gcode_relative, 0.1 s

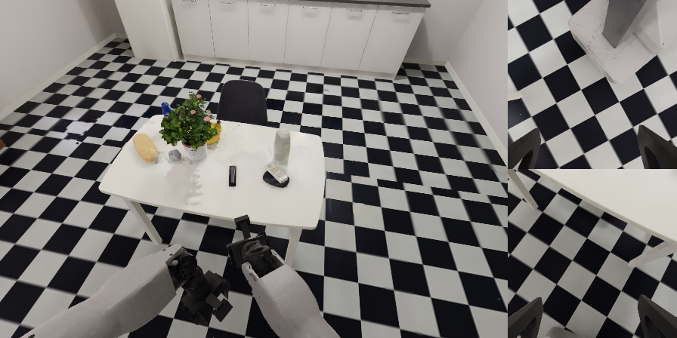R 512 88 243, 58 21 -79, 35 -94 0, 78. L 329 169 233, -27 -32 -91, -77 64 0, 78. Base. Camera 159 59 1022, 66 0 -75, 0 -100 0

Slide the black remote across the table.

T1 G91 G1 X-0.1 Y0.3 Z0.0 A0.0 B0.0 C0.0 S77.9
M100 (base) 3.9 2.5 -0.2
